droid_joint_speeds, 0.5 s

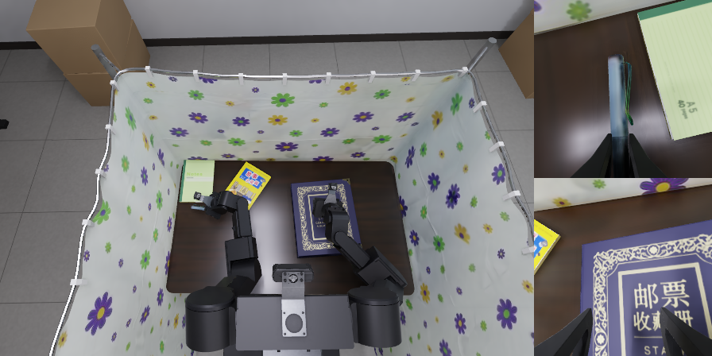R joints -17 26 37 -120 -23 -49 73, 411 -153 169, 64 16 -75, 0 -98 -21, 52. L joints 23 10 11 72 -34 68 -73, 423 322 50, 8 60 -80, 97 -23 -8, 13. Camera 26 51 1289, 40 1 -92, -1 -100 -1

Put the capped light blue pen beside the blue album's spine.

[0.00, 0.00, 0.00, 0.00, 0.00, 0.00, 0.00, 0.48, -0.58, -0.09, -0.79, 0.81, 0.65, -0.37, 0.19, 0.93]
